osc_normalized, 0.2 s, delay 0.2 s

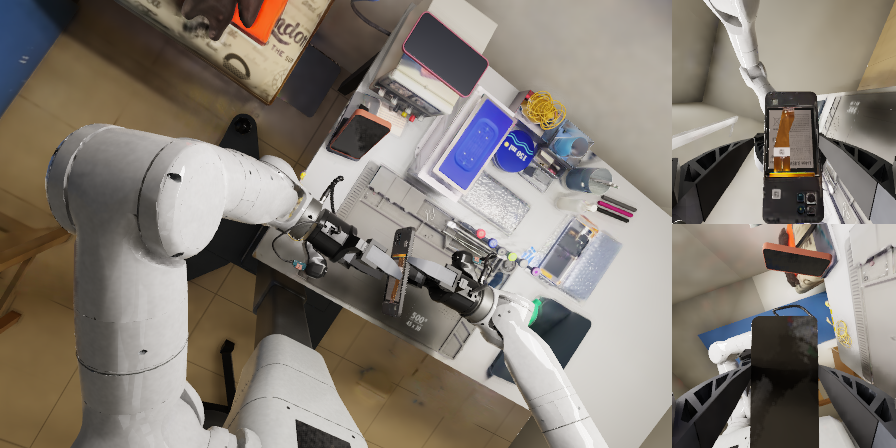R 295 -60 173, -4 100 -4, -32 -5 -95, 74. L 269 -35 189, -6 -100 7, -32 -5 -95, 89. Camera 353 256 818, -8 -25 -96, 54 -83 17

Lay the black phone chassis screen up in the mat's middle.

[-0.015, -0.074, -0.110, -0.400, -0.125, 0.023, 0.27, -0.051, 0.173, -0.133, 0.379, 0.213, 0.127, -0.91]
